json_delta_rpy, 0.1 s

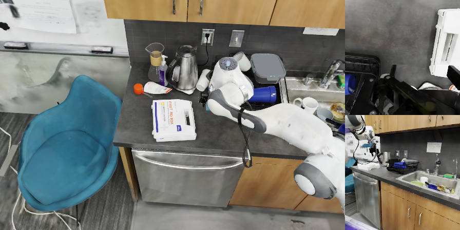R 742 285 185, 23 -2 -97, 19 98 3, 88. Camera -56 654 1208, 60 -13 -79, -21 -98 0

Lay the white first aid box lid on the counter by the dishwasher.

{"arm": {"position": {"x": 1.9, "y": 18.7, "z": -9.9}, "rotation": {"roll": -0.4, "pitch": -1.1, "yaw": 0.7}}}
